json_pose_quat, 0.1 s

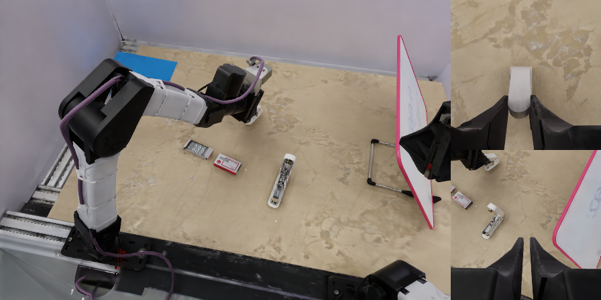R 174 -228 358, 85 31 -43, 34 -94 0, 7. L 443 29 68, 72 -45 -53, -53 -85 -1, 22. Camera -123 1 711, 54 10 -84, 18 -98 0
{"right": {"position": [0.174, -0.228, 0.358], "rotation": [0.092, -0.833, -0.148, -0.526], "gripper": 0.007}, "left": {"position": [0.443, 0.029, 0.068], "rotation": [0.132, 0.839, -0.245, 0.468], "gripper": 0.022}}

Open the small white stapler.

{"left": {"position": [0.413, 0.053, 0.055], "rotation": [0.083, 0.910, -0.266, 0.308], "gripper": 0.016}}
